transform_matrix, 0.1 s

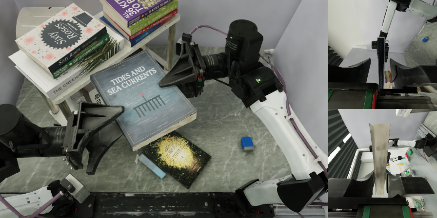R 163 -16 485, -18 98 -3, -7 -5 -100, 25. L 69 74 489, 3 -100 7, -6 -7 -100, 58. Camera -180 6 957, 52 -4 -86, -1 -100 4
right matrix: 0.981 -0.071 -0.180 0.163 0.177 -0.046 0.983 -0.016 -0.078 -0.996 -0.033 0.485; gripper: 0.025
left matrix: -0.998 -0.060 0.031 0.069 -0.026 -0.073 -0.997 0.074 0.062 -0.996 0.071 0.489; gripper: 0.058

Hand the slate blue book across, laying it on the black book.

right matrix: 0.979 -0.067 -0.191 0.162 0.188 -0.045 0.981 -0.017 -0.075 -0.997 -0.031 0.485; gripper: 0.014
left matrix: -0.998 -0.039 0.048 0.075 -0.045 -0.071 -0.996 0.066 0.042 -0.997 0.069 0.491; gripper: 0.059
